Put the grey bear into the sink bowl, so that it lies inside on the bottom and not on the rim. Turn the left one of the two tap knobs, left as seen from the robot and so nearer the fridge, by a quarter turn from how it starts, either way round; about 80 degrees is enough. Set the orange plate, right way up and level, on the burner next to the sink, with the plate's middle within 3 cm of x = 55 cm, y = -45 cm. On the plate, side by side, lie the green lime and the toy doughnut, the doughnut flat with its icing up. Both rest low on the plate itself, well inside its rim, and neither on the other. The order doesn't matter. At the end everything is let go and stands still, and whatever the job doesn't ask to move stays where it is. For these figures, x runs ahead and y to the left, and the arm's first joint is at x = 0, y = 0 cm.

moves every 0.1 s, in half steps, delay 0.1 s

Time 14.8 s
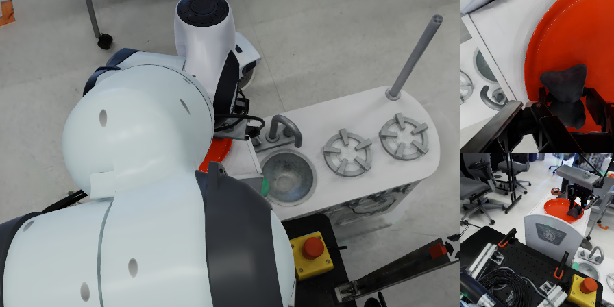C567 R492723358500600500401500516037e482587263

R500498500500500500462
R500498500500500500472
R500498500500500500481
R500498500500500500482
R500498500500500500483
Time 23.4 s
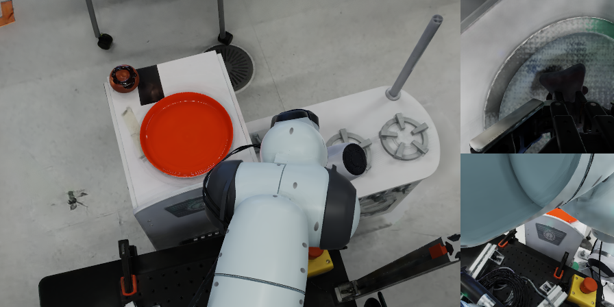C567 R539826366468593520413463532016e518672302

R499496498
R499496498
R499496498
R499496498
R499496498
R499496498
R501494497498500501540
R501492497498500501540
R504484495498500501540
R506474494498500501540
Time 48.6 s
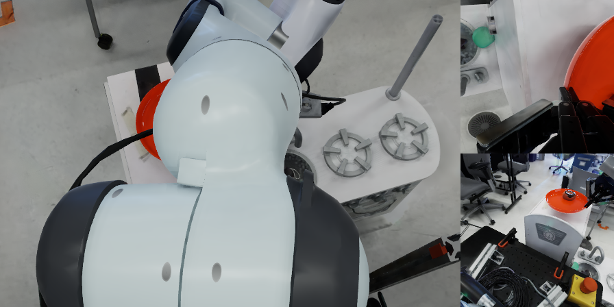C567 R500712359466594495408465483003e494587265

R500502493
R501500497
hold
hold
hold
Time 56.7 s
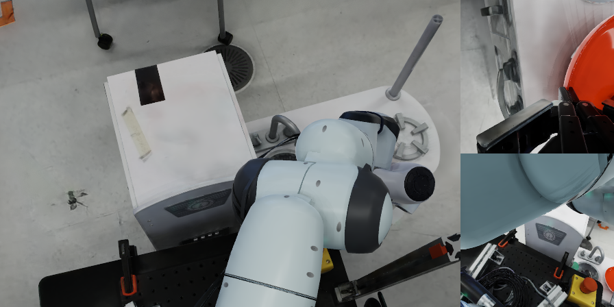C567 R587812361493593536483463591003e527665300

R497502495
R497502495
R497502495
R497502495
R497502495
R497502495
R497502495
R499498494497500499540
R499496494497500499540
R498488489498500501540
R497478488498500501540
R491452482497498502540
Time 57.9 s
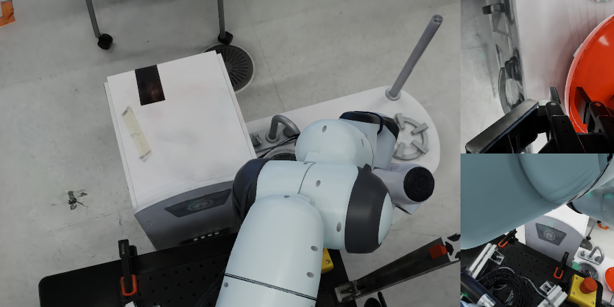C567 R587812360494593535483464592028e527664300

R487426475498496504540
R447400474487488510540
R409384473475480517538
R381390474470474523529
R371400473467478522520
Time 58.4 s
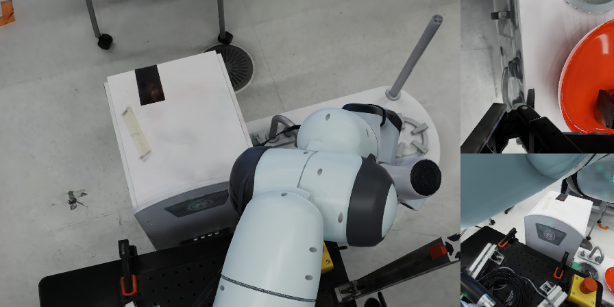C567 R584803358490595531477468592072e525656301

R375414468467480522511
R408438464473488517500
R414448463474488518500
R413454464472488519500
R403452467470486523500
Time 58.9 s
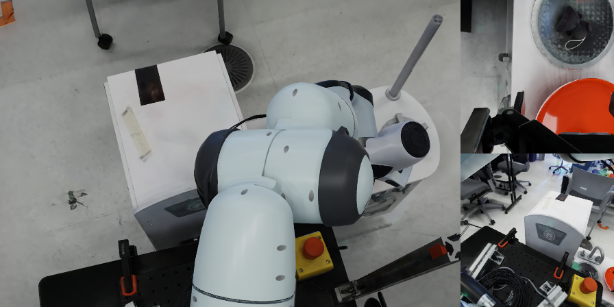C567 R566793358477596516468477592088e515644303

R421456473474490518500
R418468480476492519500
R413480480477494521500
R403492479478494525500
R422494484481496519500
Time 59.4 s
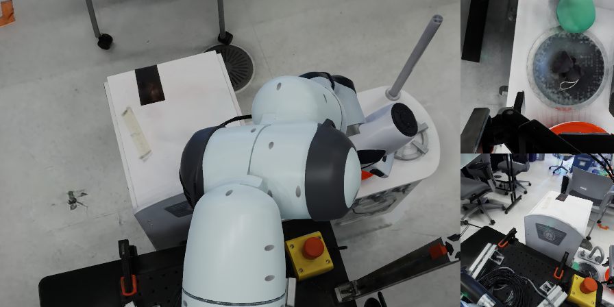C567 R550791357465594504462482591088e511642303

R425508492484498519500
R425522496485500521500
R422534498484500524500
R438534498485500521500
R448534499486502520500
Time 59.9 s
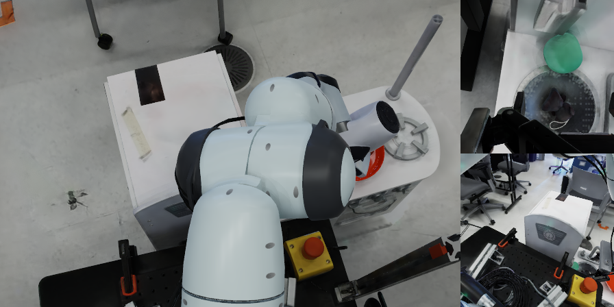C567 R535794357454589499462481591088e510645304

R457530498487502517500
R461524501489502516500
R465518500488502514500
R469514500489502513500
R475510497488502512500
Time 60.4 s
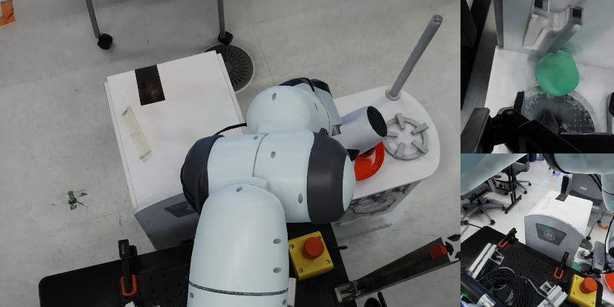C567 R527800358447584497463480591088e512651304

R478508495489502509500
R481506495489502509500
R480506494489502509500
R480506494489504509500
R484504493489504509500
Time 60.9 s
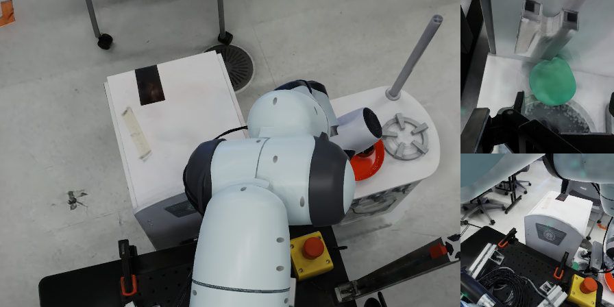C567 R524802359444582497463479591088e512655304

R489500493488504507500
R493496492490502506500
R495494491490502506500
R494494490489502505500
R495494489489502505500
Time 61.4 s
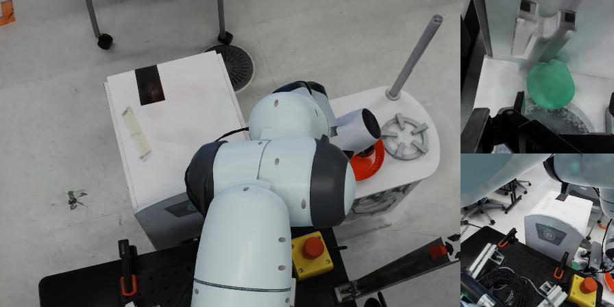C567 R522803359442581496464479591088e513656304

R498496489490502503500
R503498489493500500500
R504500491
R503500493
hold
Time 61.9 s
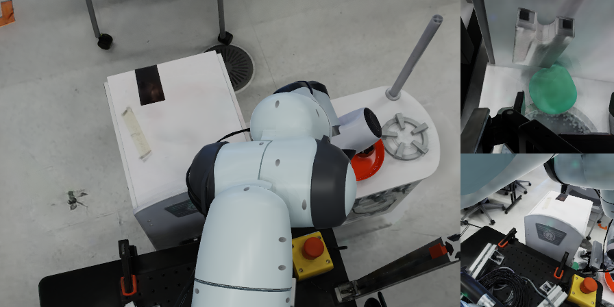C567 R522803358440580494466482592088e513657304

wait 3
R489522497
R482542497
R476554496
R479548501
R481546504
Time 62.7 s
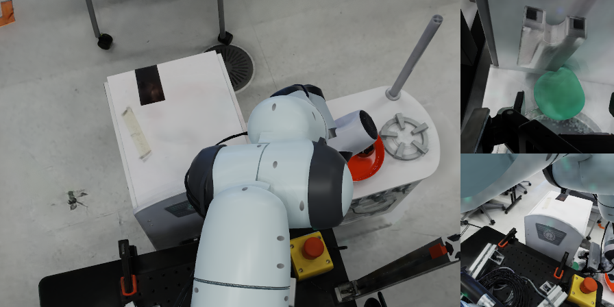C567 R520807356440580491464483592088e512660304

R487540510
R489538513505504497500
R490534515505504497500
R490532515505506497500
R492530514505506497500
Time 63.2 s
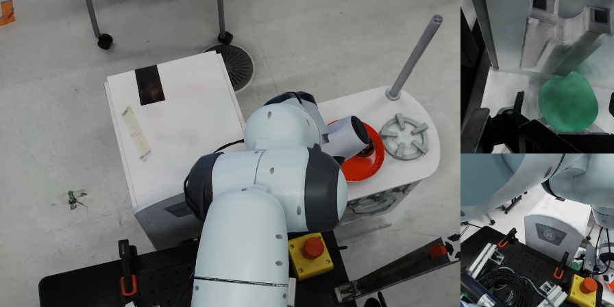C567 R517812355440579490463484592088e512664304

R492528514506506499500
R492528514506506499500
R495524515506506499500
R496518516506506499500
R499514517506508499500
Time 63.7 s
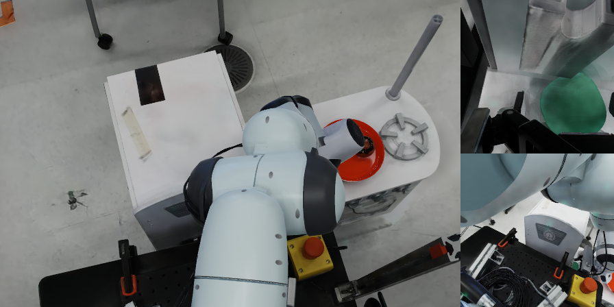C567 R516815354440579489463484591088e512667304

R499510517506508499500
R499508517506508499500
R500508516506508499500
R500506512506506499500
R500504507
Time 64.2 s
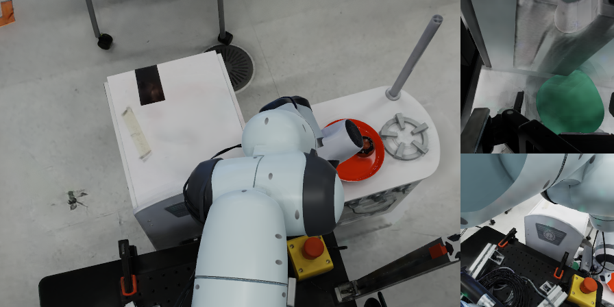C567 R516816356441580492464483592088e512668303

hold
hold
hold
hold
hold
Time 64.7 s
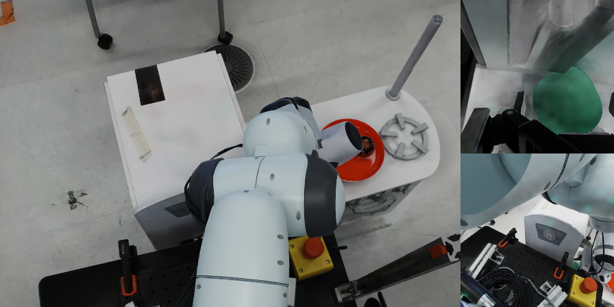C567 R516817357441580494466482592088e512669303

hold
R498498497
R498498497
hold
hold
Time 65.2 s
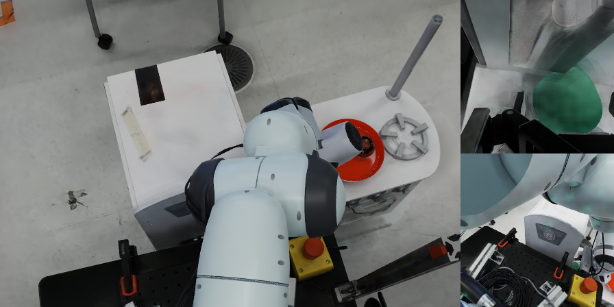C567 R516817357441580494466481592088e512669303

hold
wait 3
R500496500500500500460
R500496500500500500460
R500496500500500500460
R500498500500500500460
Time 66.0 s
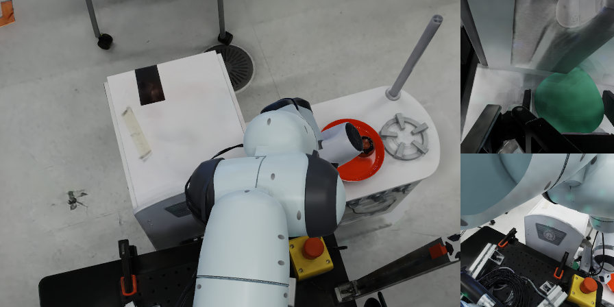C567 R516817356441580494466482592065e512668303

R500498500500500500460
R499500498498500501460
R497502495498500501460
R496504493498498501461
R496504493498498501464
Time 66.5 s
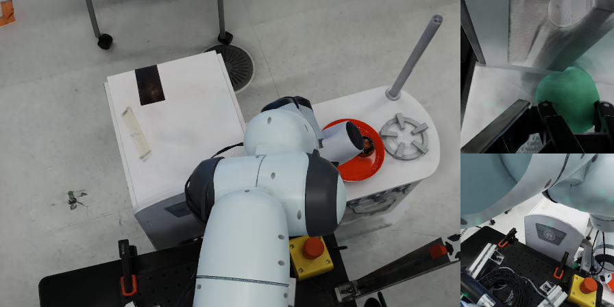C567 R516816357441581495466481592036e512668303

R497504495498498501464
R497502495498498501464
R497502495
R495502496
R496502498
R496502498
R523464500
R550428502498500501490
R565386503495512499490
R572354508491526496490
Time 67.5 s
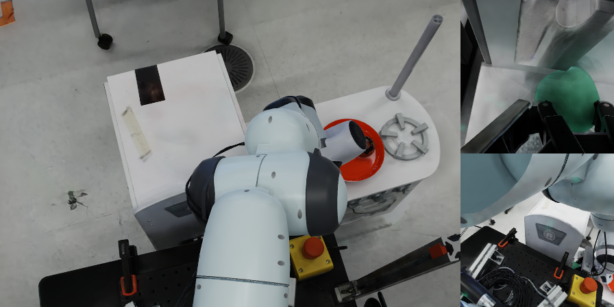C567 R519814356441580493466482592036e513665303

R560342506487540494490
R542342500484548493490
R530358496484554493490
R525374494483556491490
R531396500487558489490
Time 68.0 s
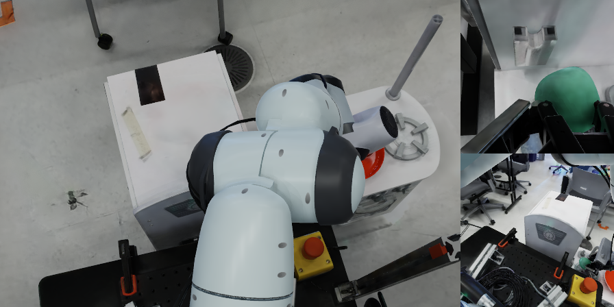C567 R528791357441581500486490598036e513646303

R540414508488560488490
R551436518493562488490
R559452525495562489490
R571472532498562489490
R577484538501562490490
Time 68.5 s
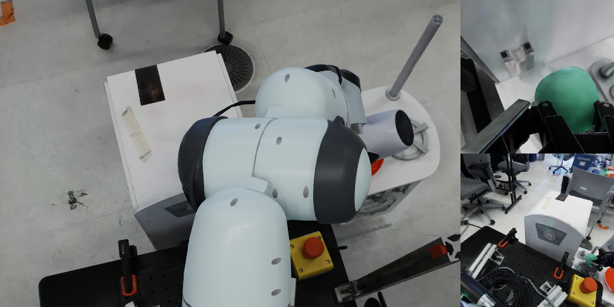C567 R533780358446583513518497598036e512633301

R586502546504562491490
R592514552508562493490
R598526558510562494490
R602538560510562494490
R605546565510562494490
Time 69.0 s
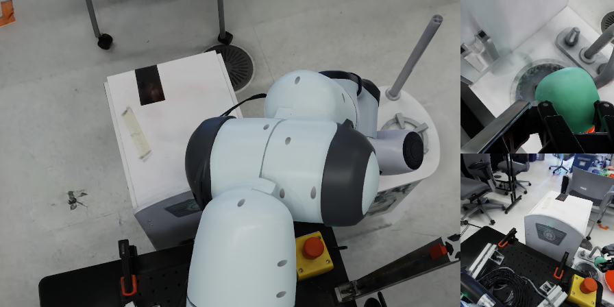C567 R545782363456584532550493586036e514634300

R606550571510560494490
R607550573512560493490
R608552575512560493490
R605558572510558494490
R597562568510554494490
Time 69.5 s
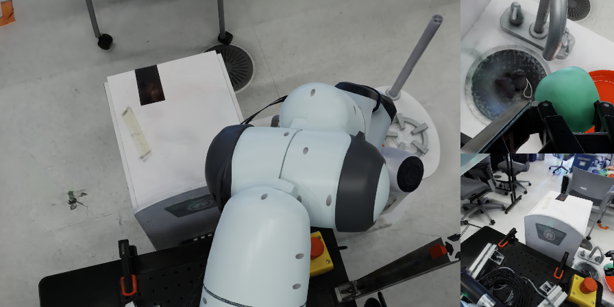C567 R559790371473583549575487564036e519643301

R586556560509546495490
R569558552507536496490
R555554544505526497490
R547548539505520497490
R542542535505518497490
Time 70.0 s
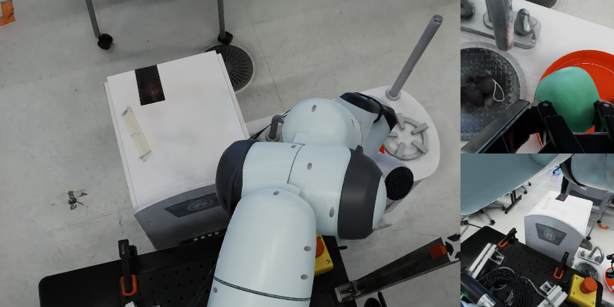C567 R567800377484582556586484548036e522655302

R540534532503516498490
R536526529503514498490
R535520528503514498490
R534518526503514498490
R534516526503514498490
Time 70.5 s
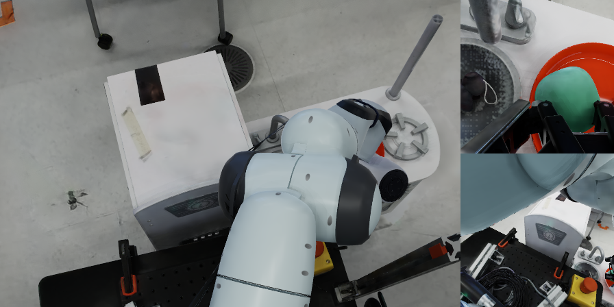C567 R568807379485581556587484546036e523663301

R533516524505514497490
R532512523505512497490
R531506521503512498490
R532500518503510498490
R531498516503510498490
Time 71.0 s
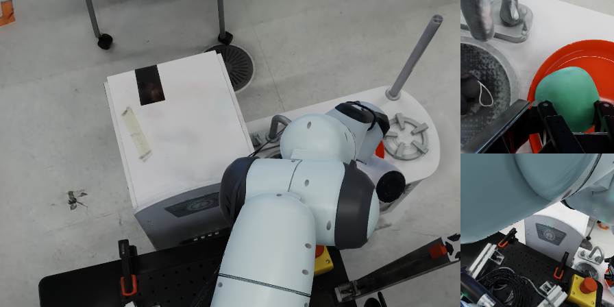C567 R569809380486581557588484544036e523666301

R530498515503510498490
R529498513502510496490
R523500512502508499490
R515500510502506499490
R509500506
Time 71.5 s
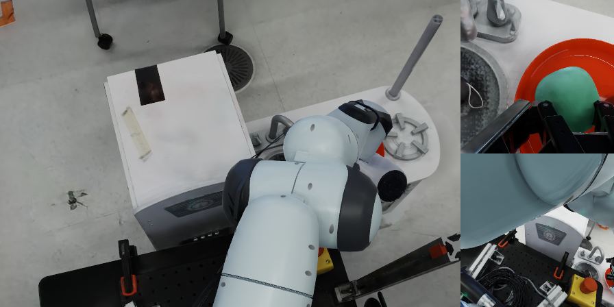C567 R572809382489580558589482541036e524667300

R502500503
hold
hold
R496500498
R496500498
R496500498
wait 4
R498498497500500500539
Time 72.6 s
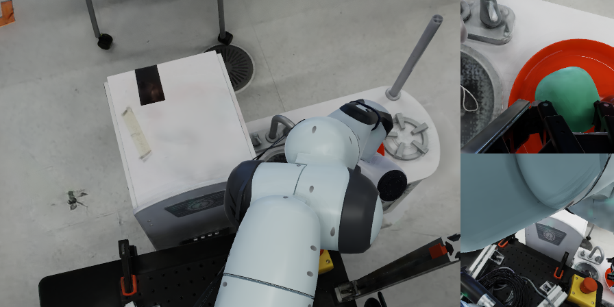C567 R573809383490580559590482540036e524668300

R497494495500500500539
R499486491500498500539
R499478487499498498530
R502452476499498498521
R504428467500498500513
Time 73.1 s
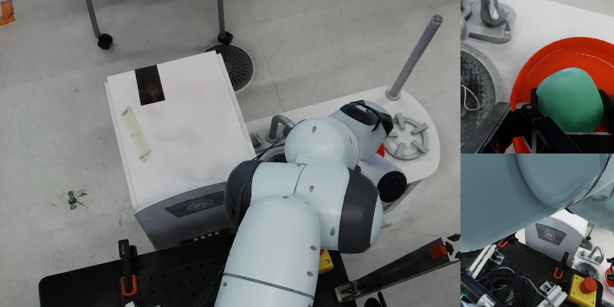C567 R573809382490580559590482540066e524667300

R494392452496504505500
R481366441493508511500
R454380444488518523500
R428402450482524532500
R406436461477528540500
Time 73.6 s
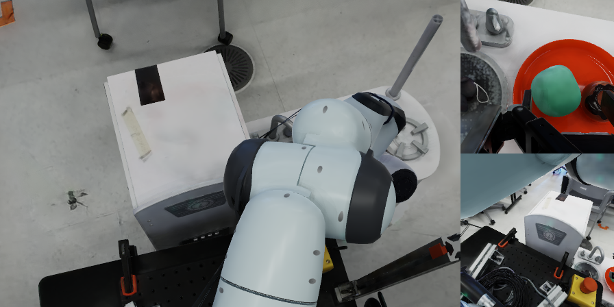C567 R573796376491582557593487533075e524652301

R397464469474530542500
R401480476474532542500
R409486478473534540500
R419486481474534539500
R422484484473536537500
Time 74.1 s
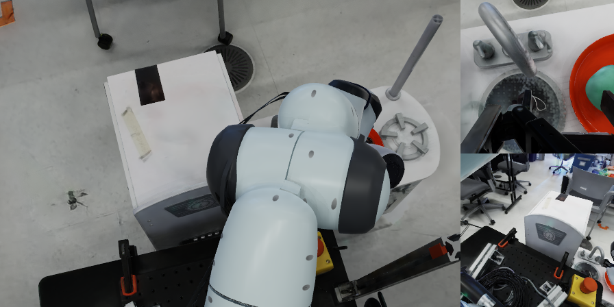C567 R556792373480585548598515514075e519643301

R423482486474536539500
R423482488474534539500
R420480488474534539500
R418480489475534541500
R421480489477532540500
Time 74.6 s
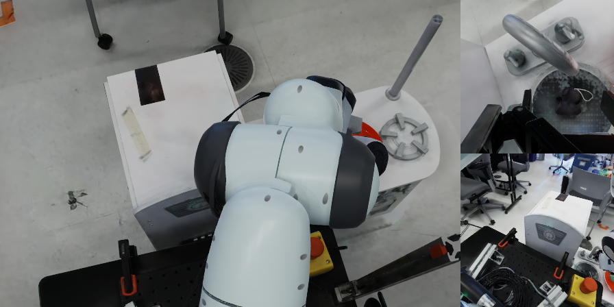C567 R541793373471587540591538484075e515641302

R430480489480528536500
R442480489482522532500
R461480489488514523500
R466478490489512521500
R470478490490510518500
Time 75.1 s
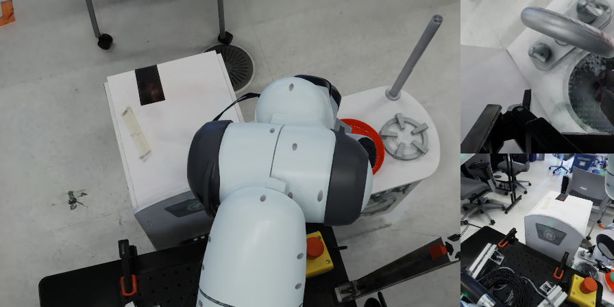C567 R531793372464585538581549468075e514640302

R470478493491508517500
R471478492491506517500
R471478492491506517500
R473478491490506515500
R473478491492506514500
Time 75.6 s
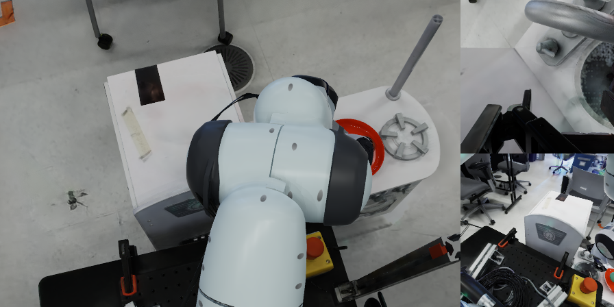C567 R527793372460584537575553460075e514640302

R479478492493504511500
R485478490496502509500
R490478492497500507500
R493478492497498507500
R493478492497498507500
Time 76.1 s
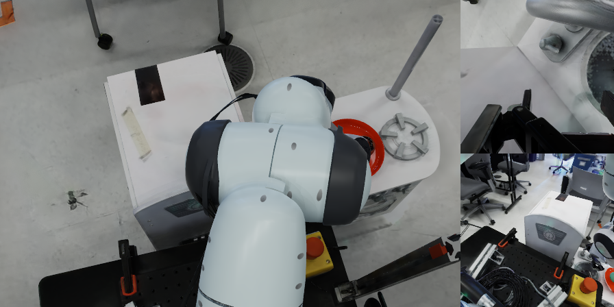C567 R525793372459583536572554456075e513640302

R493478492499498505500
R496480493
R499486494
R501492495
R502498496
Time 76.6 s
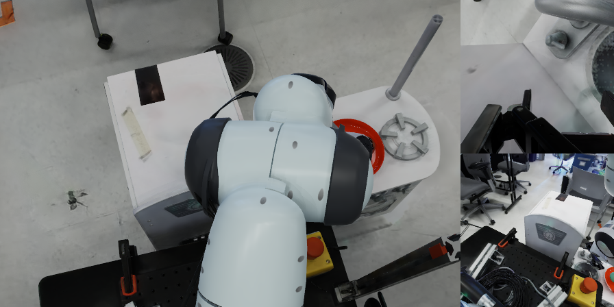C567 R524790371456583535571556457075e513638302

hold
R501504502
R502504503
R502504503
R502504503
R502504503
R502504503
R502504503
R502504503
R493528519507504503460
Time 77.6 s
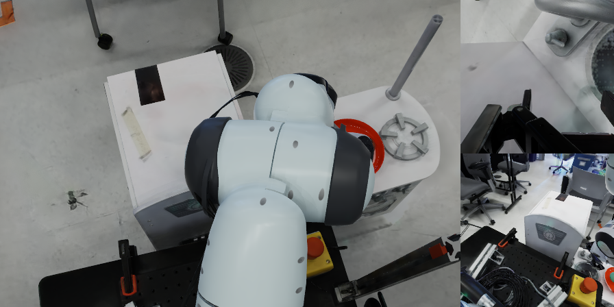C567 R524790370456583535571556457075e514638302

R483552534514510503460
R480560540516512504460
R477576547521514504460
R480586552524514502460
R486578550522514501460
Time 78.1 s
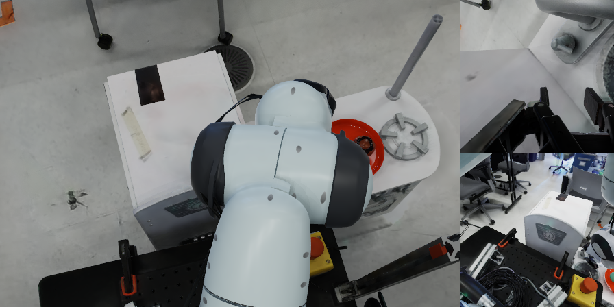C567 R520796375455578543566562457038e515644302

R489574547521514499466
R492568545518514499475
R495552538515510498485
R499542529511508495495
R502528520507506496500
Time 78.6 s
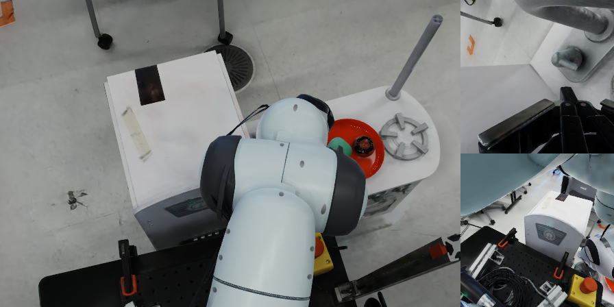C567 R516806381456572553562568459000e517656303

R504518514507506496500
R519514519508510493500
R532514525508514490500
R541516529510516489500
R543518532509518488500
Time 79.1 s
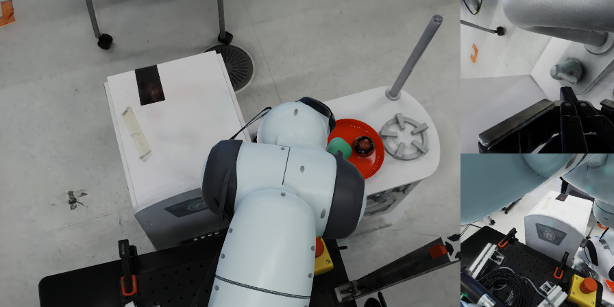C567 R518808385458571557560569460000e517659303

R536520532509520488500
R529520532511520487500
R517520527509520488500
R510522524509518488500
R506520517507516489500
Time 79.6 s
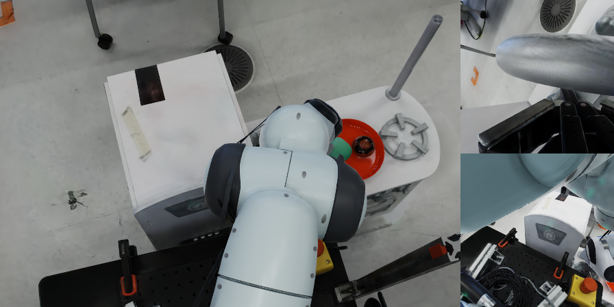C567 R524808391467568566559569458000e518662303

R504520514504516488500
R502518508501514490500
R501518506501510490500
R497516507500508493500
R494516506500508493500
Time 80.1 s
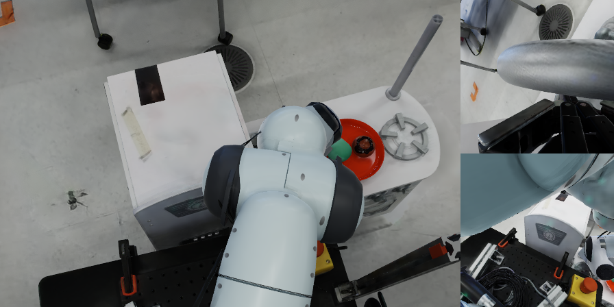C567 R525808393474566571558569457000e518663303

R491518505500506493500
R491518505499506494500
R491518505499504494500
R491518505499504494500
R494496490493496497500
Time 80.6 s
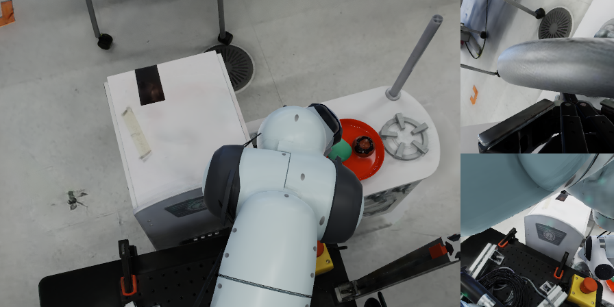C567 R525808393476566571558569456000e518663303

R498476473491490501500
R497458448479478501500
R497440422469472503500
R497428406462470502500
R495420395459470502500
R491418389458470500500
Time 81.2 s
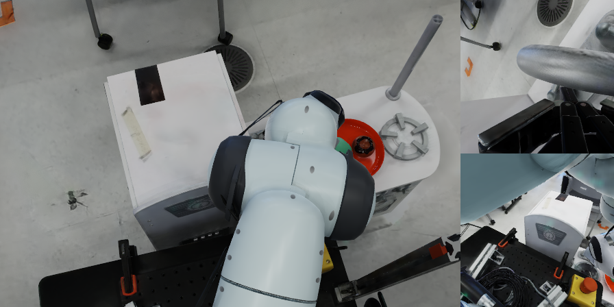C567 R526802387464573558564565459000e519655302

R489420385458468500500
R486440411468478501500
R483460438479488501500
R482478459488496500500
R484490470493498500500
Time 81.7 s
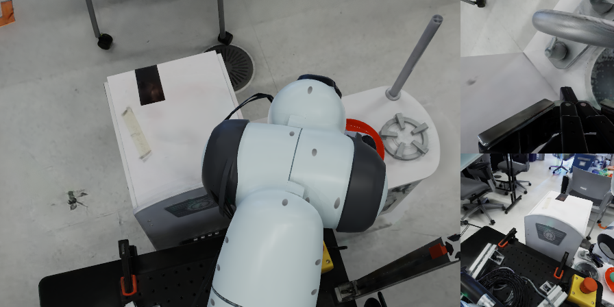C567 R526791374456582538570557458000e518640301

R488494477
R491494485
R492492491
R495492496
R497494499
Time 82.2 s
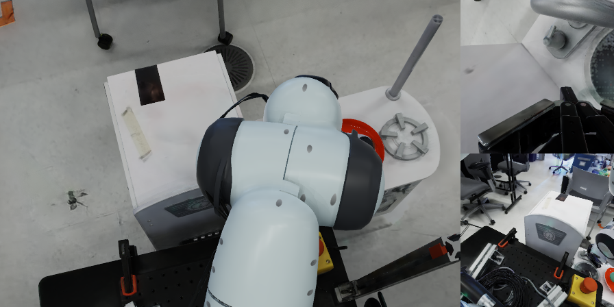C567 R524791371456583535570556457000e517638301

hold
hold
hold
hold
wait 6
R523466500503496489540
